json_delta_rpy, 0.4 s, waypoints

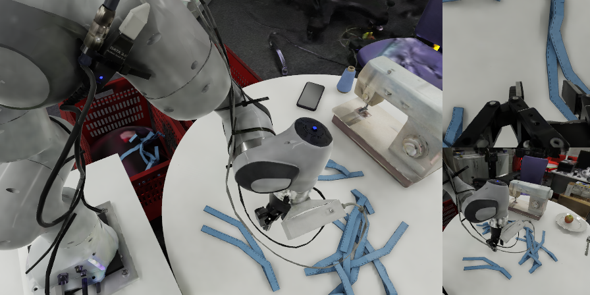R 436 -195 118, -6 2 -100, -99 10 6, 50. Camera 144 -432 843, 31 55 -77, 87 -49 0

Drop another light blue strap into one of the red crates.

{"arm": {"position": {"x": -58.5, "y": -68.1, "z": 11.8}, "rotation": {"roll": -0.9, "pitch": -3.3, "yaw": 0.6}, "grip": 0.58}}
